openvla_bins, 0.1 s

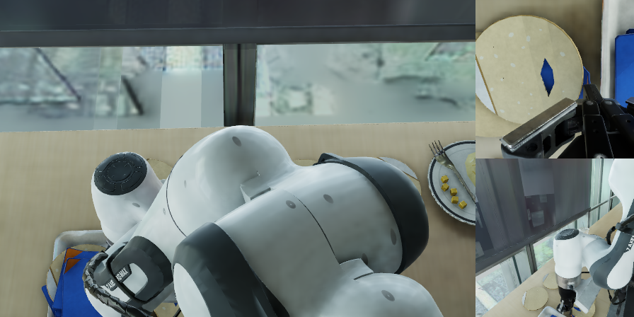R -148 199 1259, 0 54 84, -100 -1 1, 2. Camera 1211, 0 -53 -85

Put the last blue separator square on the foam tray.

127 128 129 128 128 128 0
